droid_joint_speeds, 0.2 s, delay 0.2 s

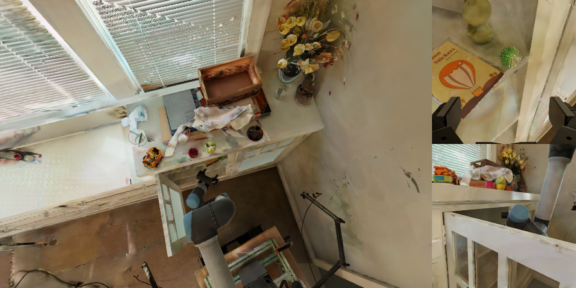R joints -186 -3 83 -210 -127 36, 684 -86 110, 44 -65 -62, -83 -56 0, 76. Camera 423 4 1649, 26 -14 -96, -49 -87 -1

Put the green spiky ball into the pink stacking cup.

[-0.08, 0.14, -0.45, 0.56, -0.17, 0.37, 0.39]
